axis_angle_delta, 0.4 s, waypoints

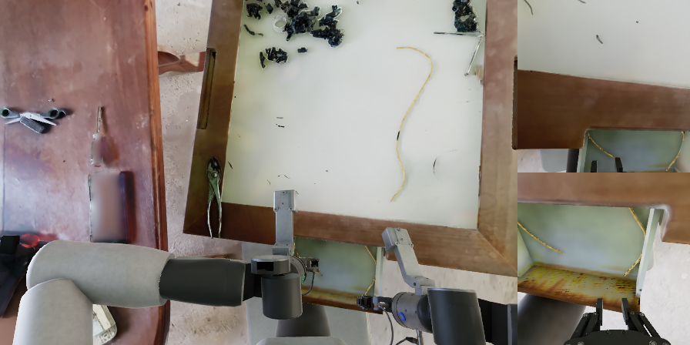R 69 -152 33, -24 27 -93, -20 -95 -23, 24. L 163 -15 27, -9 -16 -98, -1 -99 16, 24. Camera 299 -23 723, 12 14 -98, -8 -99 -15

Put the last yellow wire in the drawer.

right position: 8.3 -3.8 2.7; rotation: -0.12 -0.89 -0.45 7.5; gripper: 2.4
left position: 0.4 0.3 1.1; rotation: -0.78 0.37 -0.50 3.1; gripper: 2.4
